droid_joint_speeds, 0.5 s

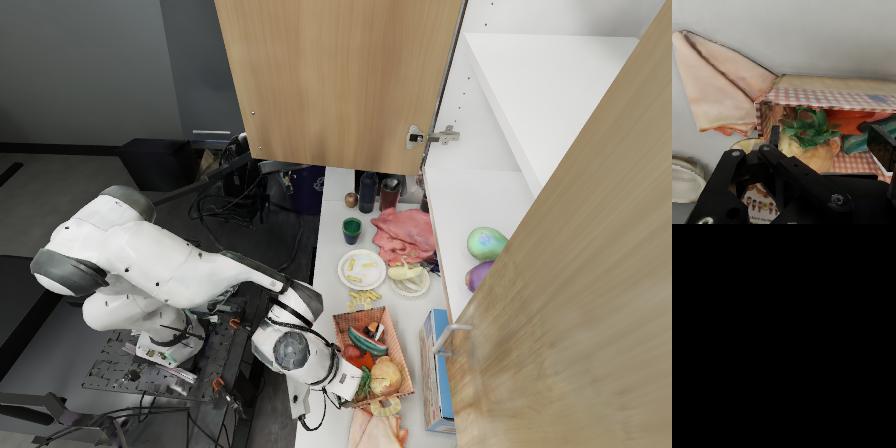R joints -52 4 39 -132 19 152 -51, 577 -107 134, 32 13 -94, -38 92 -1, 79. Camera 573 -356 1057, -8 65 -76, 99 12 0

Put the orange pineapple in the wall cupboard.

[0.14, 0.24, -0.11, 0.05, -0.20, 0.18, 0.14, 0.11]
